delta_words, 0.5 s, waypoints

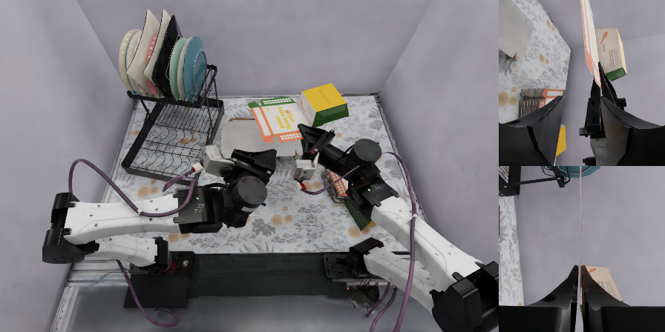R 125 534 437, -79 -1 62, 10 -99 11, 2. L 31 523 340, 22 17 96, 36 -93 8, 41. Camera 849, -2 86 52, 100 2 0

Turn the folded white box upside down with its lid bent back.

R close 2 L right 29 up 2 away 35 tipnear 3 cw 6 tipright 15 open 1
